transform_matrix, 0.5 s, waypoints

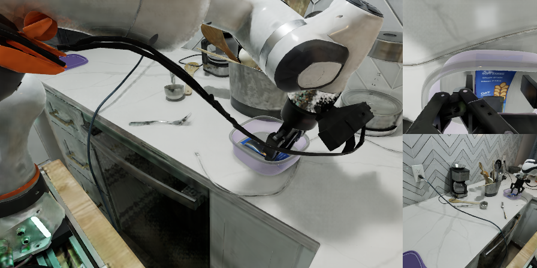R 488 -360 22, 1 26 -97, -100 2 -1, 62. Camera 33 -603 430, 54 61 -58, 74 -67 -2
matrix: -0.021 -1.000 0.013 0.488 -0.966 0.024 0.257 -0.360 -0.257 -0.007 -0.966 0.022; gripper: 0.062

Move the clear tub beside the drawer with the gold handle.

matrix: -0.032 -0.999 0.011 0.474 -0.966 0.034 0.257 -0.353 -0.258 -0.002 -0.966 0.088
